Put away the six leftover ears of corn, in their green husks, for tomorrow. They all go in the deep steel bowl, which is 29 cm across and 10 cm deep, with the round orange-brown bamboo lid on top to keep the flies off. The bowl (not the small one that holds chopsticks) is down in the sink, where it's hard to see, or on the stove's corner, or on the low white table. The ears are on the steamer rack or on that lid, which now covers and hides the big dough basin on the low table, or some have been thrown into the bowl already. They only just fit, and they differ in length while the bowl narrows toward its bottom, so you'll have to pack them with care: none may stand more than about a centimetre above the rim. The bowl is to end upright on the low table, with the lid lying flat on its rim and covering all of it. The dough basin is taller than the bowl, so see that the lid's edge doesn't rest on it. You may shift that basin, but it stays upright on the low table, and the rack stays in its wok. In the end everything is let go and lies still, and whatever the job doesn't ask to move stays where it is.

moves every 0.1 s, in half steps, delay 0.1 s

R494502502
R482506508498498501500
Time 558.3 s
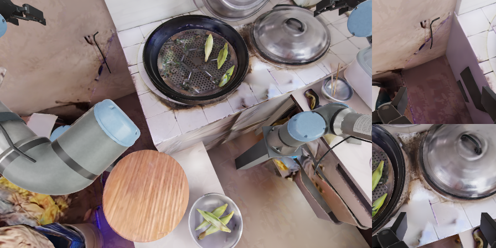C569 R631625410498589546600499508088 L364621391496587550600502505088

R459512517499494503500
R434520525497492503500
R407526530495490506500
R384536531492488507500
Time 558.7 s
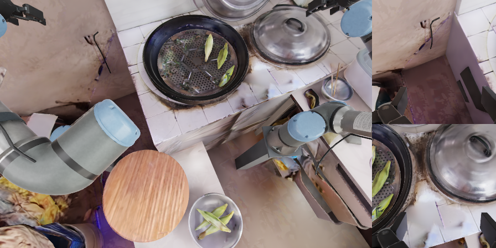C569 R622627413495589545599500511088 L364621391496587550600502505088

R360544530492484507500
R338552520489482506500
R318560507489480506500
R302566490487478506500
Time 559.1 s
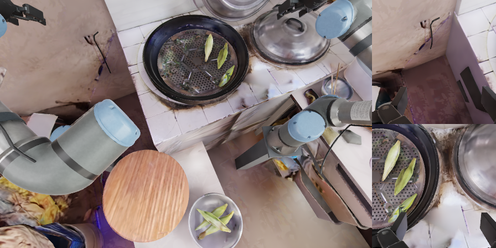C569 R597635417487591539598505521088 L364621391496587550600502505088

R285574470487478506500
R274582444486476502500
R269588414485476500500
R270594384484474501500
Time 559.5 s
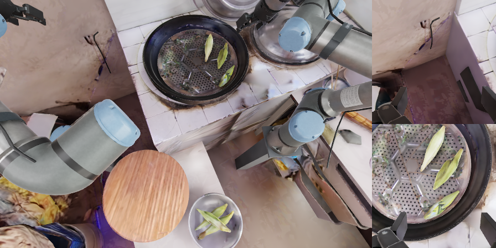C569 R558648411479594529594510534088 L364621391496587550600502505088

R277600353483474499500
R289608324484474497500
R308612292486474494500
R332616268486474494500
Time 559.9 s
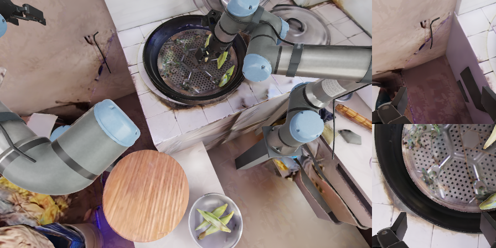C569 R519666384477596515587513547088 L364621391496587550600502505088

R359618247487472492500
R390620233489472491500
R423620224490474488500
R459620219492476488500
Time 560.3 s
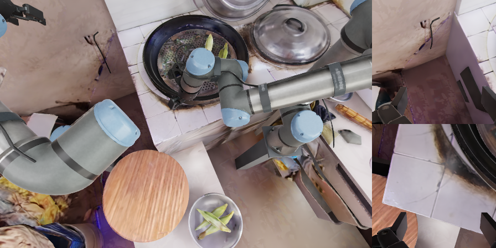C569 R494687338480598504578514561088 L364621391496587550600502505088

R492618223494476487500
R522616231496476489500
R547612246498476488500
R572608263500478487500
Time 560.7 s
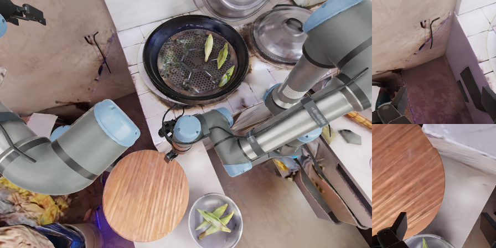C569 R493708289487599498569511571088 L364621391496587550600502505088

R591604284501480489500
R603598308501482489500
R608590331501482491500
R610580356503482491500
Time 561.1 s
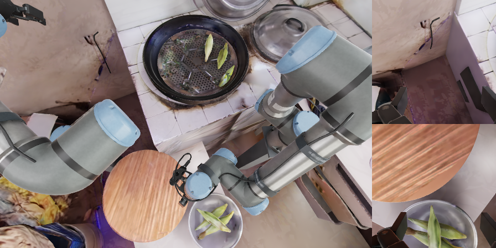C569 R509726250494600497560506580088 L364621391496587550600502505088

R609572379505484494500
R601562403505488494500
R589554423503490497500
R572542443503492497500
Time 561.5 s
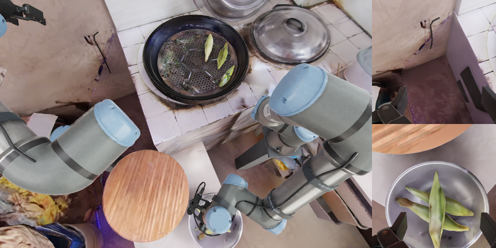C569 R527739229498600499553502585088 L364621391496587550600502505088

R554532460501494497500
R533520477
R514510491
R504504499
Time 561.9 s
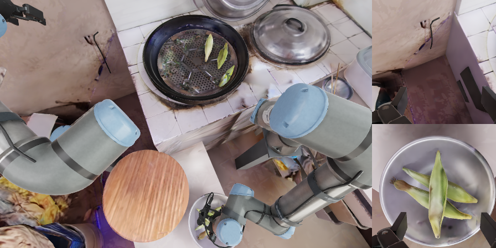C569 R536744222500600499550501587088 L364621391496587550600502505088

hold
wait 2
R499532496497500490500
R496600493486500469500
R492658494474502452500
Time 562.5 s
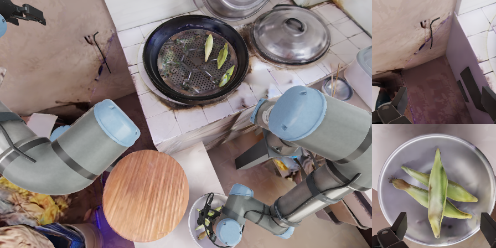C569 R537747222503600498550500587088 L364621391496587550600502505088

R494646500473504456500
R497578503484502476500
R498520501494500494500
hold
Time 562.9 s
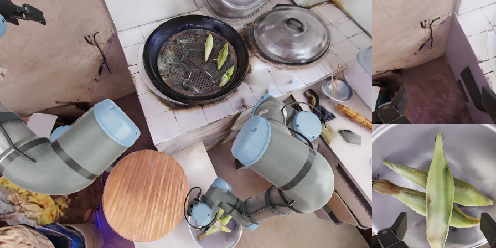C569 R536768222525596485551500586088 L364621391496587550600502505088

hold
hold
hold
R503510497500502500495
R507522496500502500495
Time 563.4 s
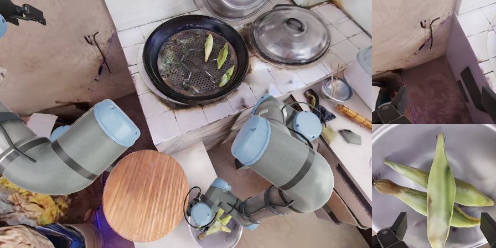C569 R536768221525596485551500586088 L364621391496587550600502505088

R508530493499502498491
R508530493
R508526491499500498493
R508526493
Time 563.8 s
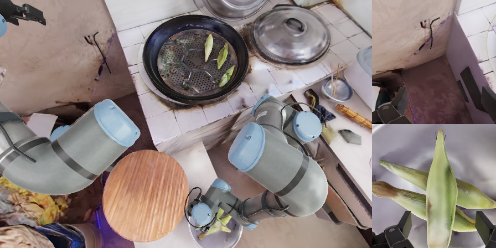C569 R537773221526595484552500585079 L364621391496587550600502505088

R506520494
R505516494
R503512495
R503512497
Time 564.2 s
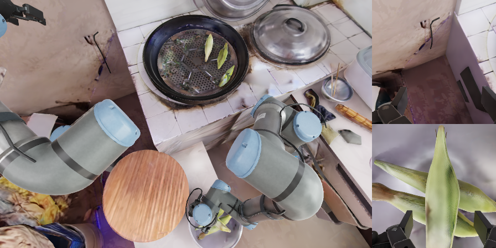C569 R538777220526595484552500586076 L364621391496587550600502505088

R503512497
R503510497
R503510495
R503510495
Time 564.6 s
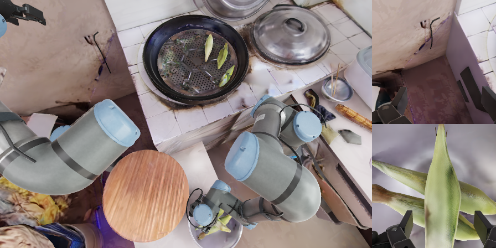C569 R539778220526595484552500586076 L364621391496587550600502505088

R503512495
R503512497
R503512497
R503510497
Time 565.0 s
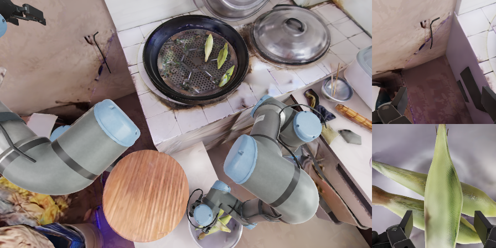C569 R539780219526595484552500586076 L364621391496587550600502505088

R501506497499500498460
R501502497499500498460
R499500498500500500460
R500500500500500500460
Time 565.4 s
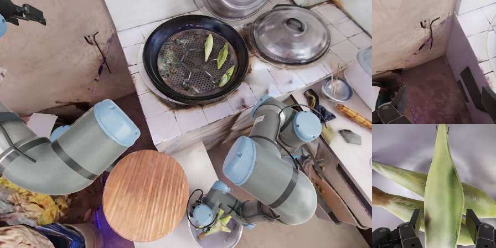C569 R540781219527595484552500585051 L364621391496587550600502505088

R500500500500500500460
R500500500500500500460
R500488500501500502460
R500476500501498504460
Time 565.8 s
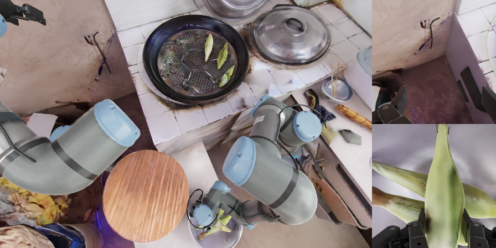C569 R540781219526595484552500585042 L364621391496587550600502505088

R499464498502498506490
R499462498502498506490
R499464498504498505490
R500464500504498505490
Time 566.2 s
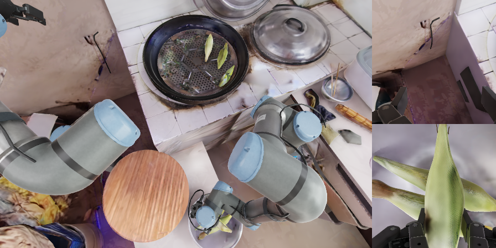C569 R540776219524596486551500586042 L364621391496587550600502505088

R497466499504498505490
R497464499503498510490
R497464499506496511490
R499464498506496513490
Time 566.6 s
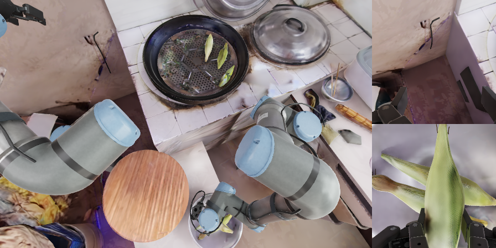C569 R539770219520597489550500587042 L364621391496587550600502505088

R497464499506496513490
R500464500506496513490
R500472500505496509490
R500474500505496509490
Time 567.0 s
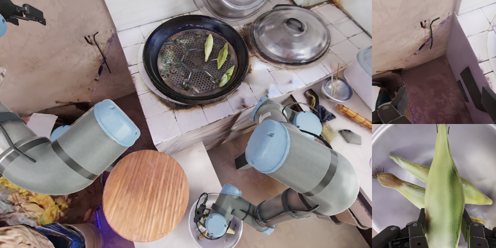C569 R539765219512599493547500588042 L364621391496587550600502505088

R497472499506496511490
R497464499507496515490
R497462499507496515490
R500464500506496513490
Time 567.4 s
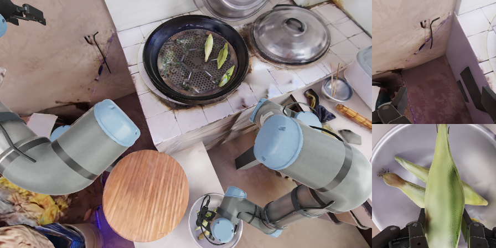C569 R539760219505600498545500589042 L364621391496587550600502505088

R500472500505496509490
R500486500
R499494498
hold
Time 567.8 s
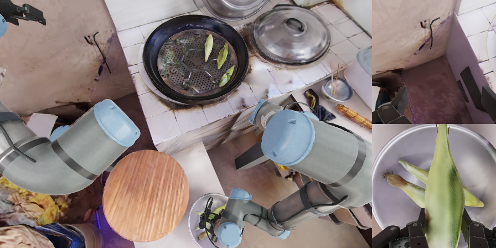C569 R539756219500600501544499590042 L364621391496587550600502505088

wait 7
R494500502
R480502502498496501490
R456502506500490500490
R432506509500486500490
R409506518502482499490
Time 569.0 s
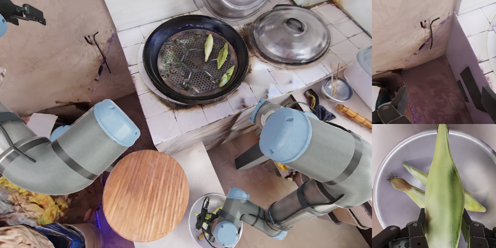C569 R534755219500600500540500592042 L364621391496587550600502505088

R391508526500478500490
R377508535500474500490
R366508547500472500490
R357508560502472499490
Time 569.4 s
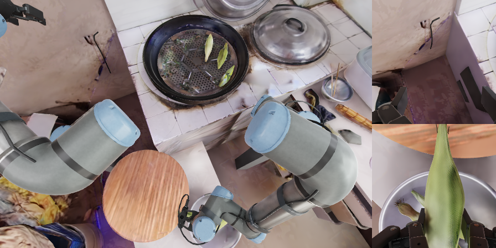C569 R514756224500600500527501596042 L364621391496587550600502505088

R353508572502470499490
R352508583502470499490
R358506593500470500490
R366506599500472500490
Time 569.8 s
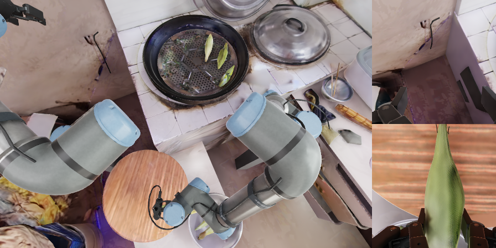C569 R488756236500600500509500600042 L364621391496587550600502505088

R378506604500472500490
R392506602502474499490
R408506594501478497490
R427506582499482498490
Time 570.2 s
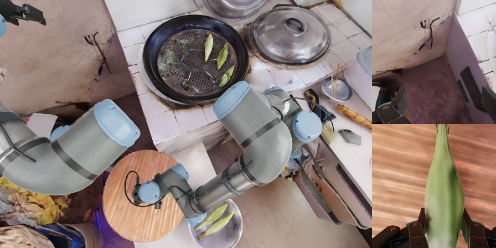C569 R466756254500600500492500600042 L364621391496587550600502505088

R447506563499488498490
R469506541500492500490
R487506519
R499506509
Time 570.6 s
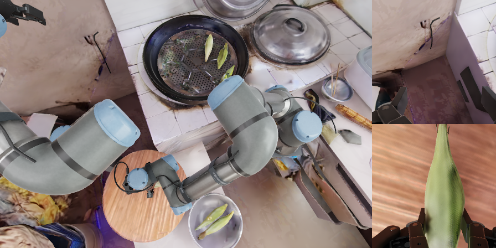C569 R457756264500600500484500599042 L364621391496587550600502505088

R501506502
R501506502
R501504502
hold
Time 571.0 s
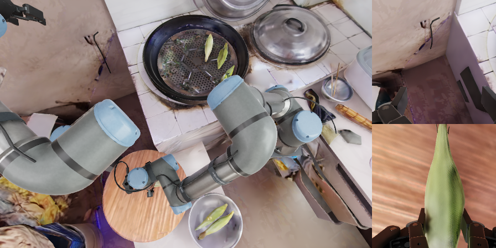C569 R457757264500600500484500599042 L364621391496587550600502505088

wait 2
R500510500
R500520500
R500524500
R500520500
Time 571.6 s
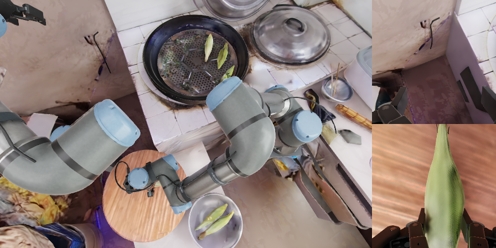C569 R457759264500600500484500599042 L364621391496587550600502505088

R500514500
R500512500
R500510500
R500510500
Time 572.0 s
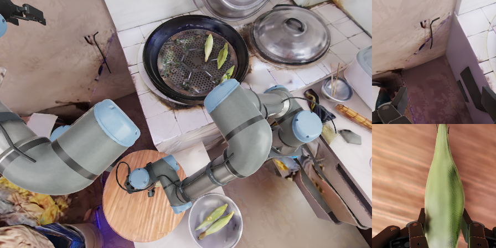C569 R457762265500600500484500599042 L364621391496587550600502505088

R499510498
R497510499
R497506499500500500523
R500502500500500500523
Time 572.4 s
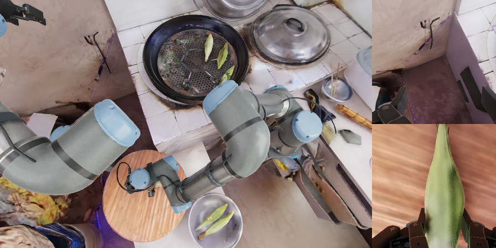C569 R457764264500600500484500599042 L364621391496587550600502505088

R500498500500500500523
R500498500500500500515
R500486500
R500474500
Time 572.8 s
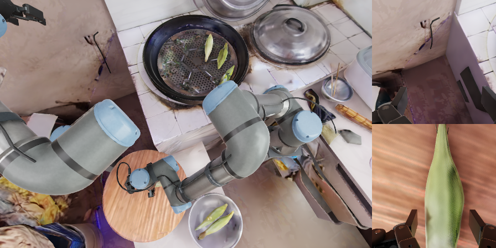C569 R457764264500600500484500599065 L364621391496587550600502505088

R500464500
R500462500
R500462500
R500462500
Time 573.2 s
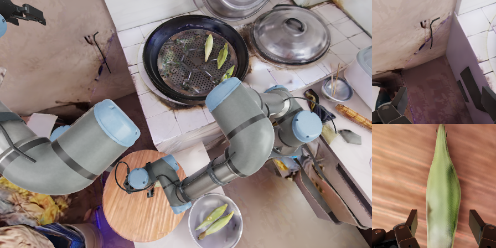C569 R457759264500600500484500599065 L364621391496587550600502505088

R500464500
R502472499
R500482500
R500492500
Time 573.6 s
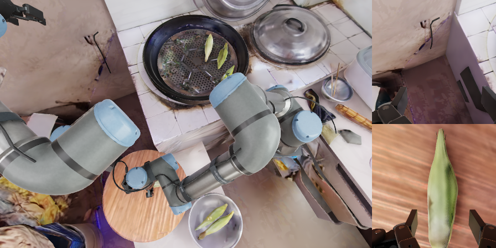C569 R456753264500600500484500599065 L364621391496587550600502505088

R500496500
R500496500
R500496500
hold
hold
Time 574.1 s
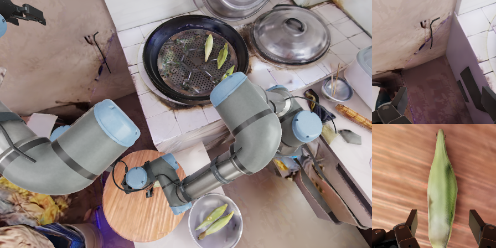C569 R456753264500600500484500599065 L364621391496587550600502505088

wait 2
R512502484500498500500
R543512442502492499500
R589522384506486500500
R641532336511478501500
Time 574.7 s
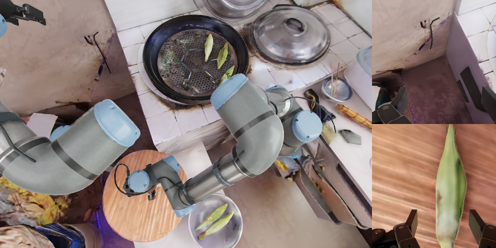C569 R461754259500600501481499598065 L364621391496587550600502505088

R684536312511472503500
R718540313511468503500
R738538330512466505500
R743534360513466507500
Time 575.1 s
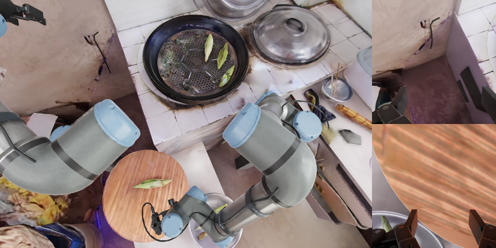C569 R494760227498600508465492593065 L364621391496587550600502505088

R731528393511468507500
R702522428509472508500
R658516454506478506500
R599510475504486505500
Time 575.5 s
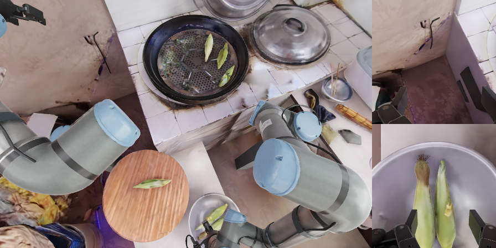C569 R534765209492599514448484584065 L364621391496587550600502505088

R543504489501494502500
R510500497
hold
hold
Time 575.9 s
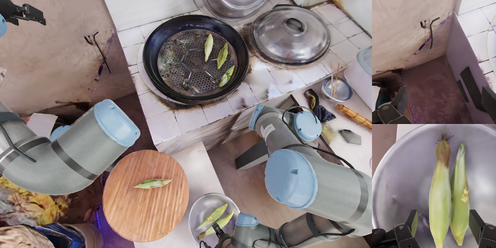C569 R543766207490598514445483582065 L364621391496587550600502505088

hold
R499520498509502503500
R496562501529504512500
R492598502545504522500
R495590506542502520500
R497550503523500512500
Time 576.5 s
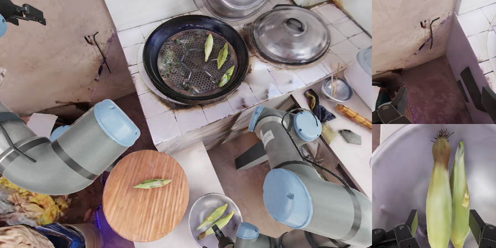C569 R542777207483593531448464578065 L364621391496587550600502505088

R501516502507500502500
hold
hold
hold
